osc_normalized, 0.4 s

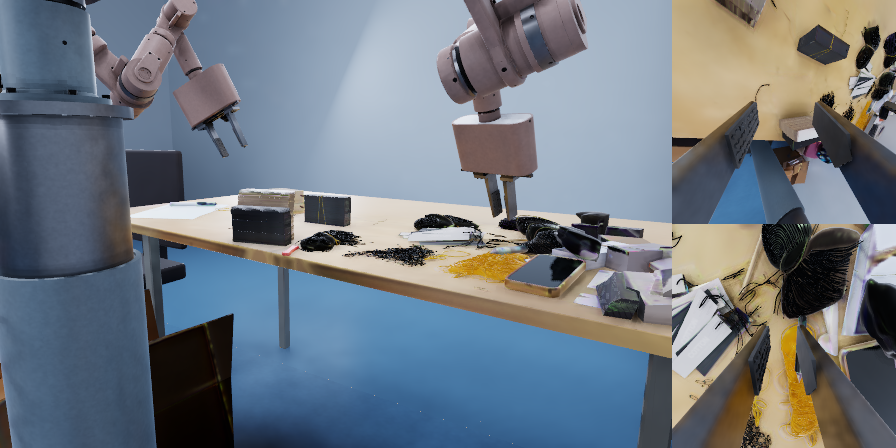R 631 -372 87, 36 -8 -93, -29 -96 -3, 24. L 506 265 204, 24 -38 -89, 28 -85 44, 53. Camera -251 -643 216, 78 60 -18, 61 -79 0

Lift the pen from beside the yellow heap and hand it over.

[-0.002, -0.125, -0.212, -0.017, -0.003, -0.032, 0.34, 0.000, 0.000, 0.000, 0.000, 0.000, 0.000, -0.29]
